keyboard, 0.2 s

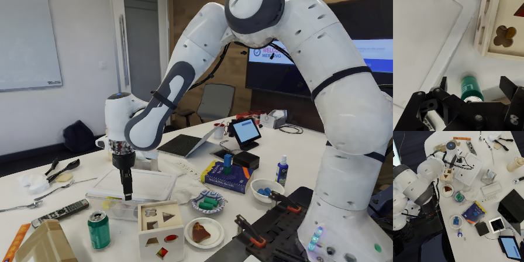R -229 473 668, -1 100 6, 37 6 -93, 88. Camera 661, 1 34 94, 100 -2 0

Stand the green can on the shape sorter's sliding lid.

> a22 s11 q2 l1 x1
